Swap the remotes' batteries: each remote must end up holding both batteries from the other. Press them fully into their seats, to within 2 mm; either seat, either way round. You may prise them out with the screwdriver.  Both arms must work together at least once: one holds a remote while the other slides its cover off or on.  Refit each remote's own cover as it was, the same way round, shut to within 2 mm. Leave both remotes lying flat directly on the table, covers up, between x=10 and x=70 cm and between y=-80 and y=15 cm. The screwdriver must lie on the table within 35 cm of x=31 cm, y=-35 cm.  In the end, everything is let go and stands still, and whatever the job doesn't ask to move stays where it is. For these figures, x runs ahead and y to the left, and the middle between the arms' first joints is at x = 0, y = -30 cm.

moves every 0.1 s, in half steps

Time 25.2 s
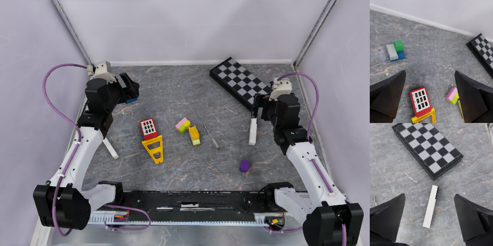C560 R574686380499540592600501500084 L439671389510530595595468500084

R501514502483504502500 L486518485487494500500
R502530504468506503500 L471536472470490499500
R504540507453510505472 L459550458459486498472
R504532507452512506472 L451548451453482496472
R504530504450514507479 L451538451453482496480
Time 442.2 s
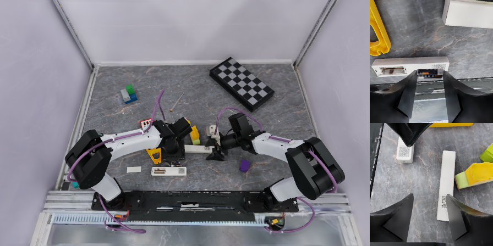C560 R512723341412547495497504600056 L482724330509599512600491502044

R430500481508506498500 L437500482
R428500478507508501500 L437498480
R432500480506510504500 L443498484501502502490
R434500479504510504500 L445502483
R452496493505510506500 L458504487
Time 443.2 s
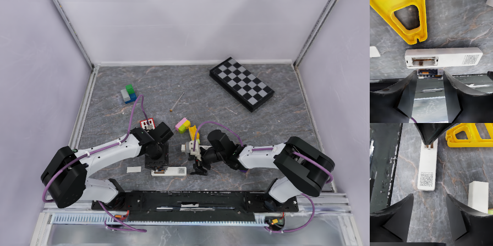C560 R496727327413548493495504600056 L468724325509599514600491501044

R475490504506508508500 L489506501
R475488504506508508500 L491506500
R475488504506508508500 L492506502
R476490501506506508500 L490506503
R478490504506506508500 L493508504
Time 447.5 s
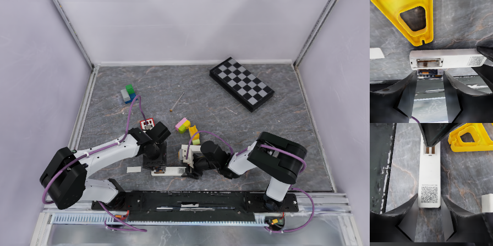C560 R488735325411545499500502600036 L466725325509599513600491501044

R500500500500500500490
R500500500500500500490
hold
R500502500
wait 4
L500508500497502504490
L498514501495504507490
L499518503493504508490
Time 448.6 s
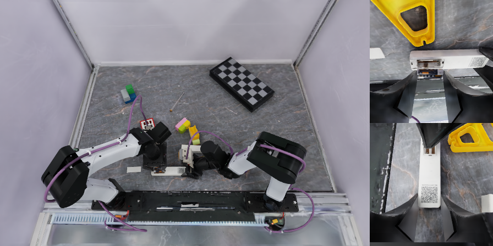C560 R488735325411545499500502600036 L465727325506599510600493501044

L500516504493504508490
L504512509495504507490
L506510513496504506490
L510504515
L513494516
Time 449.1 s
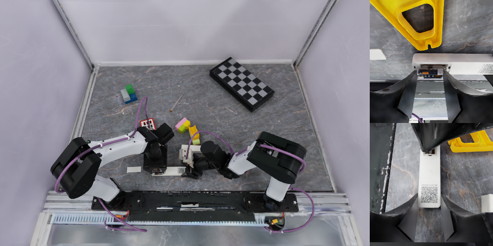C560 R488735325411545499500502600036 L464730323500600504600500500044

L513494516
L513494516504504496490
L513494516504504496490
L513494516505502497490
L513494516
L509494513
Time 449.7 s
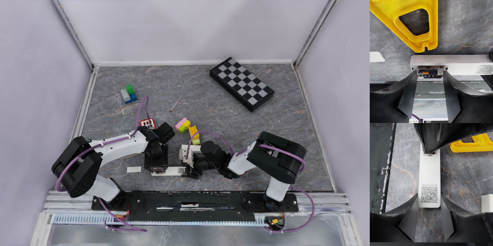C560 R488735325411545499500502600036 L465730325501600505600499499044

L504494509
hold
hold
L495500498
L495500498
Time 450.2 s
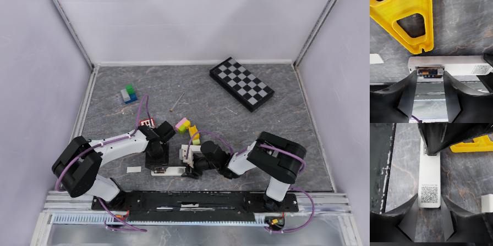C560 R488735325411545499500502600036 L466729326502600506600498499044

L496500497
L496500497
L496500497
L496502497496500502490
L494506496
L494510496493500504490
L496514497492500506490
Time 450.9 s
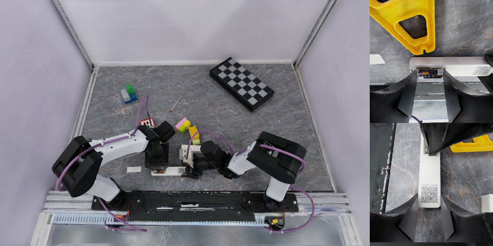C560 R488735325411545499500502600036 L465730326501600506600499499044

L498514496494500505490
L501508497
L501502497
L499504498
L499504498
hold
L500502496
L498502496
L498502496
L498502496
L498502496
L498502496
L498502496
L498502496
hold
L497502499
L499502498
L499502498498500501514
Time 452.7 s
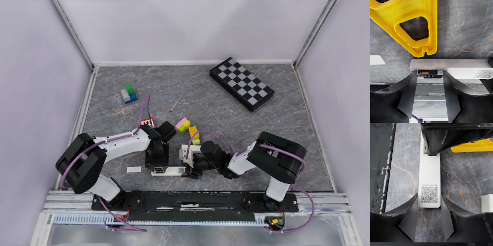C560 R488735325411545499500502600036 L465731326499600504600501499044

L499502498498500501507
L499502498498500501505
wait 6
L497494499
L497484499
L502474504496500500500
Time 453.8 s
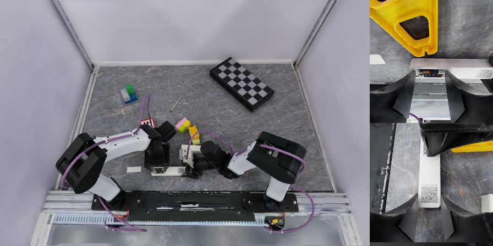C560 R488735325411545499500502600036 L465731326499600503600501499050

L504466509493502499500
L506466508495502498500
L507472510
L505480502
L505484502
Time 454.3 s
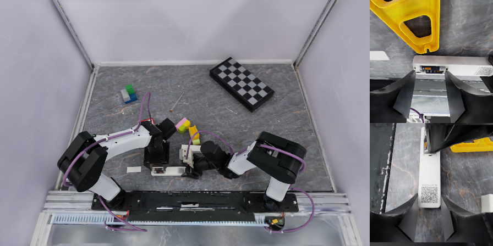C560 R488735325411545499500502600036 L464729326496600500600504499050

L508484503
L509484504
L509484504
L509486504
L505492502
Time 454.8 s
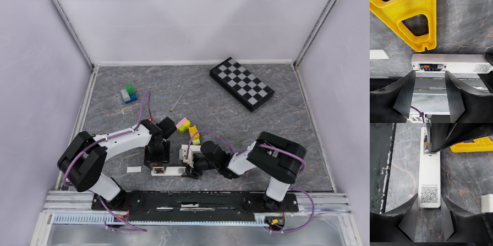C560 R488735325411545499500502600036 L465727327498600500600502499050

L503494501
L501496502
L501496502
hold
hold
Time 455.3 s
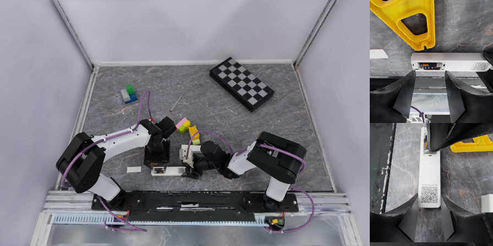C560 R488735325411545499500502600036 L465727327499600500600501499050

hold
hold
L500502500500500500473
L500502500500500500473
L500502500500500500480
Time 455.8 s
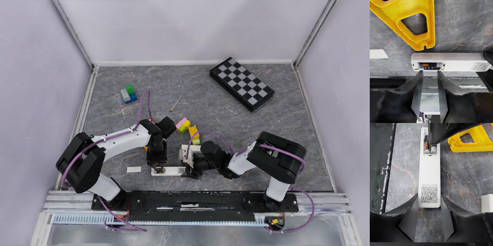C560 R488735325411545499500502600036 L465727327499600500600501499024

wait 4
L501506502502500499500
L501510502505500497500
L501514502506500495500
L500516500508500494500
L496516497504500496500
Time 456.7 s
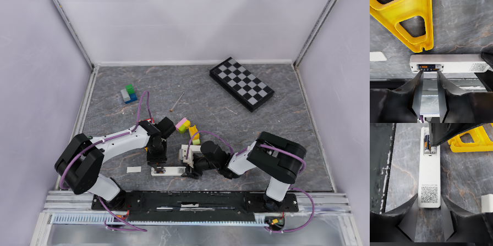C560 R488735325411545499500502600036 L466727327501600503600499499023

L496514497
L498510496
L497510495
L495510494
L494510492
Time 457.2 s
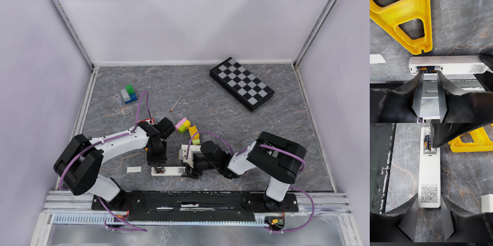C560 R488735325411545499500502600036 L466728328502600504600498499023

L495510494
L497506495
hold
hold
hold
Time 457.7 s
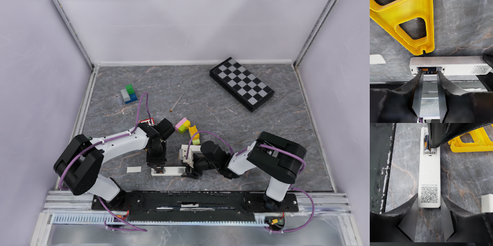C560 R488735325411545499500502600036 L466729327502600504600498499023

hold
L497504499499500503500
L495510498496498504500
L495510498496498504500
L495508498
L495508498
L495508498
L493512499496498506500
L493518499495498507500
L493522499494498510500
L492522502496498509500
L492518502496498509500
